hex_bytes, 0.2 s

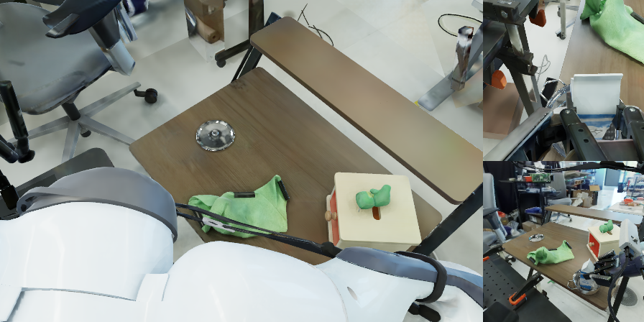R 98 727 165, -66 56 50, 60 0 80, 37. Camera 791, 0 84 54, 100 0 0

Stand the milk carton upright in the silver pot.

800800800800800800E99
